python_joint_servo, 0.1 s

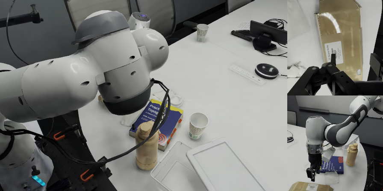R joints -48 66 66 -114 -59 131 37, 548 216 197, -8 31 -95, -15 94 32, 60. Camera 55 -498 888, 47 54 -70, 75 -66 0
arm.servo_j([-0.840, 1.156, 1.151, -1.995, -1.025, 2.287, 0.646])
arm.gripper.move(0.060)

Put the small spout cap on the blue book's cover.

arm.servo_j([-0.968, 1.050, 1.189, -2.142, -1.042, 2.310, 0.723])
